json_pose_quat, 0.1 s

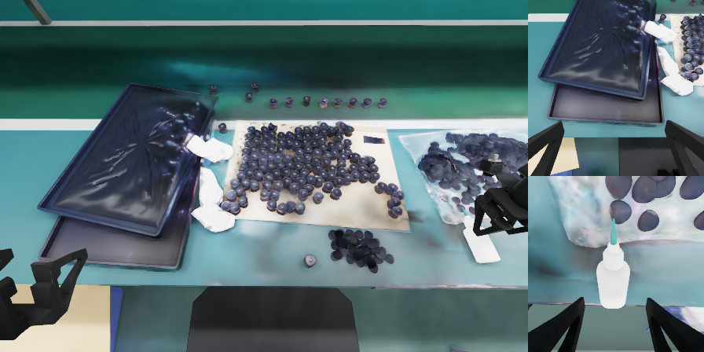R 356 -432 60, -27 -2 -96, 5 -100 1, 61. L 277 323 200, 71 0 -70, 0 -100 0, 99. Base. Camera 218 25 522, 49 1 -87, 0 -100 -1
{"right": {"position": [0.356, -0.432, 0.060], "rotation": [0.008, 0.990, 0.022, -0.137], "gripper": 0.061}, "left": {"position": [0.277, 0.323, 0.200], "rotation": [0.001, -0.923, -0.001, -0.384], "gripper": 0.099}, "base": [0.000, 0.000, 0.000]}

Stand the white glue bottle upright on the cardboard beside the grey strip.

{"right": {"position": [0.360, -0.430, 0.049], "rotation": [0.003, 0.990, 0.017, -0.137], "gripper": 0.062}, "left": {"rotation": [0.001, -0.923, -0.001, -0.385]}}
